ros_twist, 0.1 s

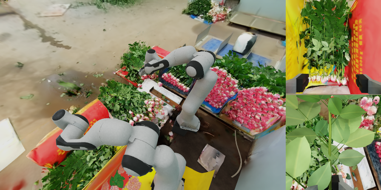R 493 -468 354, 13 -6 -99, -44 -90 0, 5. L 634 319 380, 0 0 -100, 97 -25 0, 77. Camera 96 419 1251, 28 -55 -79, -89 -45 0

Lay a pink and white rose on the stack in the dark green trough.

right_twist: {linear: {x: -0.107, y: -0.270, z: 0.021}, angular: {x: -0.01, y: 0.00, z: -0.61}}
right_gripper: {position: 0.003}
left_twist: {linear: {x: 0.000, y: 0.000, z: 0.000}, angular: {x: 0.00, y: 0.00, z: 0.00}}
left_gripper: {position: 0.078}
